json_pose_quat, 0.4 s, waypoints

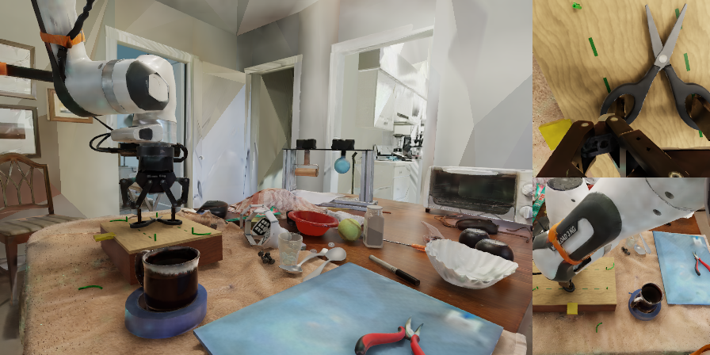R 395 199 76, -1 -3 -100, 94 -34 0, 61. Camera 166 -401 233, 68 73 -9, 74 -68 3
{"arm": {"position": [0.395, 0.199, 0.076], "rotation": [0.009, 0.818, 0.575, -0.013], "gripper": 0.061}}

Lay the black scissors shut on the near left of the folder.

{"arm": {"position": [0.399, 0.197, 0.076], "rotation": [0.011, 0.821, 0.570, -0.014]}}
